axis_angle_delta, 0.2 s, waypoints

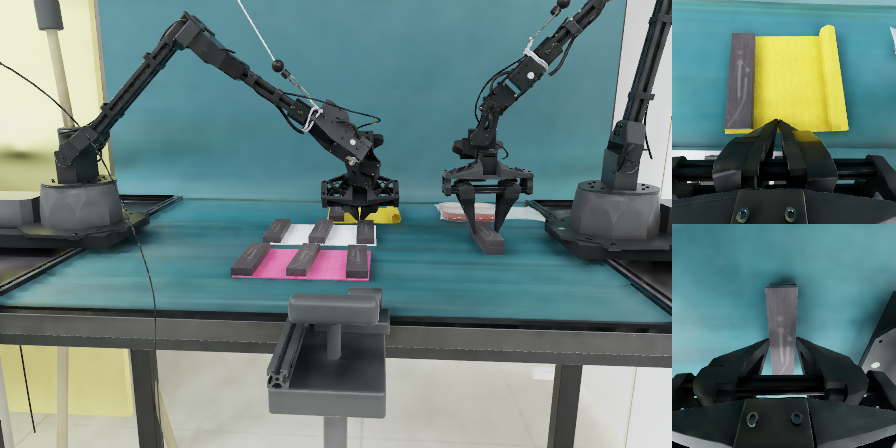R 27 -259 31, 0 -1 -100, 4 -100 1, 34. L 174 -31 15, 71 1 -70, 3 -100 2, 0. Camera -936 -62 265, 97 7 -23, 7 -100 0

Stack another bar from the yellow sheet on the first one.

right position: 0.1 -0.1 1.4; rotation: -0.51 0.05 0.86 0.1; gripper: 4.6
left position: 0.1 0.4 -0.6; rotation: 0.82 0.41 0.41 1.4; gripper: 0.0
